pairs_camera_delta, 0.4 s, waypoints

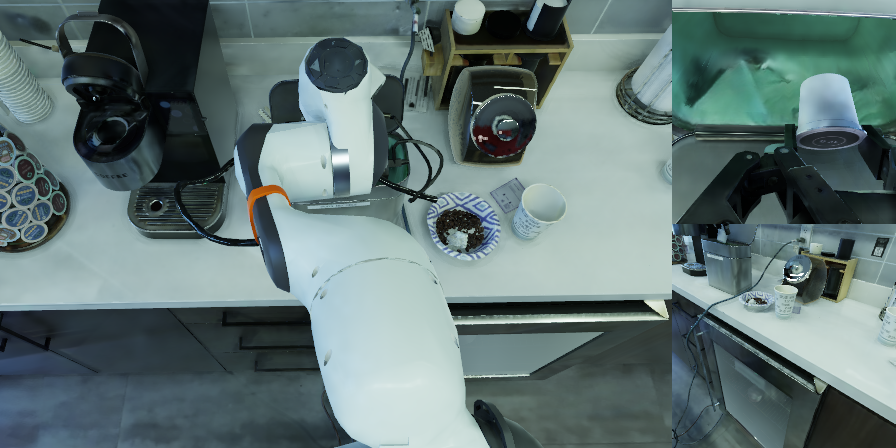R -15 -146 902, -4 8 100, -100 8 -5, 51. Camera 992, 0 -45 -89

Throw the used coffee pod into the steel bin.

position x=-1 y=+0 z=-1 rotation rx=-0.4 ry=+0.0 rz=+0.0 grip=+11
